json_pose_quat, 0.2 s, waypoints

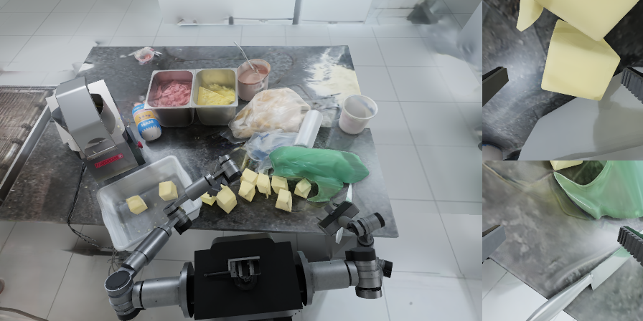R 317 -399 117, 56 1 -83, 48 -82 31, 92. L 496 114 127, 16 24 -96, -95 32 -7, 91. Camera -150 2 1313, 55 -2 -83, -9 -100 -3
{"right": {"position": [0.317, -0.399, 0.117], "rotation": [0.083, 0.911, 0.291, 0.281], "gripper": 0.092}, "left": {"position": [0.496, 0.114, 0.127], "rotation": [0.135, -0.582, 0.800, 0.052], "gripper": 0.091}}

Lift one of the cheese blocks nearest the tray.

{"left": {"position": [0.488, 0.124, 0.121], "rotation": [0.140, -0.557, 0.813, 0.096], "gripper": 0.092}}
